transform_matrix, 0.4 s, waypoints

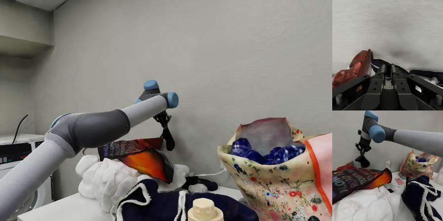R 894 374 348, 55 26 -79, 23 -96 -16, 9. Camera 31 -507 444, 71 71 -1, 70 -71 -6
matrix: 0.803 0.227 0.551 0.894 0.091 -0.960 0.264 0.374 0.589 -0.162 -0.792 0.348; gripper: 0.009

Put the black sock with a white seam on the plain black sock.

matrix: 0.869 0.271 0.414 0.914 0.102 -0.917 0.386 0.397 0.485 -0.293 -0.824 0.214; gripper: 0.000
